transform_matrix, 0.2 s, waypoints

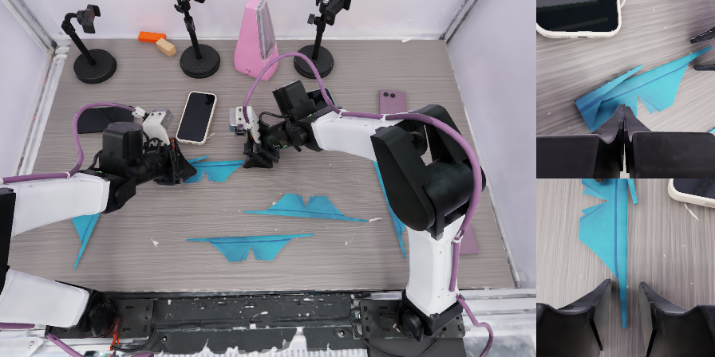R 355 30 19, -5 83 -56, 100 5 -2, 31. L 323 161 22, 57 -49 -66, -23 -87 45, 0. Camera 15 -13 709, 38 -1 -92, 0 -100 1
right matrix: -0.017 0.998 -0.052 0.355 0.557 0.053 0.829 0.030 0.830 -0.015 -0.557 0.019; gripper: 0.031
left matrix: 0.789 -0.227 0.571 0.323 0.105 -0.866 -0.489 0.161 0.606 0.445 -0.659 0.022; gripper: 0.000

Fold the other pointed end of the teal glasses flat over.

right matrix: -0.011 0.999 -0.052 0.354 0.565 0.050 0.824 0.029 0.825 -0.020 -0.564 0.016; gripper: 0.032
left matrix: 0.806 -0.214 0.552 0.318 0.096 -0.873 -0.478 0.164 0.584 0.438 -0.683 0.015
